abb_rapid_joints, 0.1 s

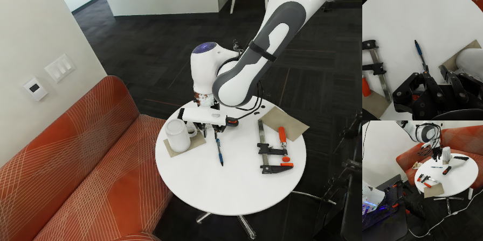R joints -10 48 20 -102 -15 147 91, 631 128 85, -3 12 -99, 97 24 0, 38. Camera 364 535 703, 49 -50 -72, -83 -53 -19
MoveAbsJ [-9.9,48.4,20.4,-101.6,-14.7,147.0,91.1], vmax, fine, tool0;
g_MoveTo 37.9;

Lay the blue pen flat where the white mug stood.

MoveAbsJ [-8.3,46.8,19.3,-104.3,-18.7,147.6,86.5], vmax, fine, tool0;
